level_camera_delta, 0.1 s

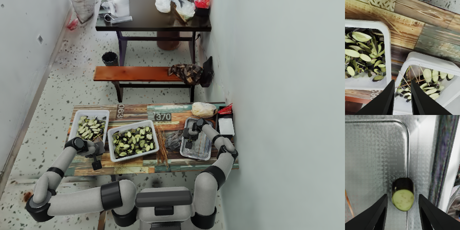R 138 1279 558, 1 100 1, -98 1 22, 39. L -413 1083 386, -5 98 18, -95 0 -31, 20. Camera 1310, 1 86 51, 100 -1 0

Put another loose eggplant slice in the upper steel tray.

R496501500500500502501 L500500500
